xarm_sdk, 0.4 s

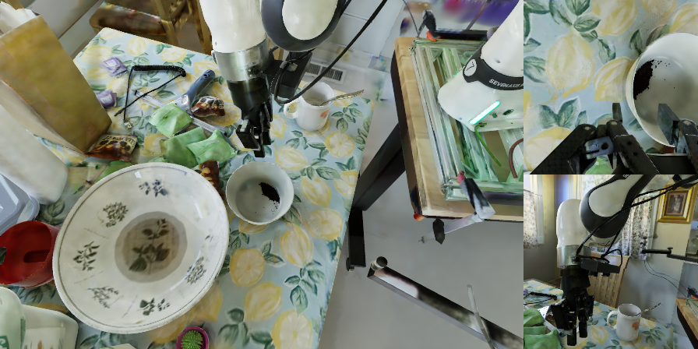R 511 210 108, -23 33 -92, 26 93 27, 40. Camera 498 535 621, 2 -45 -89, -100 -7 1
arm.set_servo_cartesian([510.7, 209.6, 108.4, 163.5, -17.2, 169.5])
arm.set_gripper_position(389)

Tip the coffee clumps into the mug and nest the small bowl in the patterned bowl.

arm.set_servo_cartesian([508.3, 213.7, 92.8, 163.7, -14.7, 169.0])
arm.set_gripper_position(385)
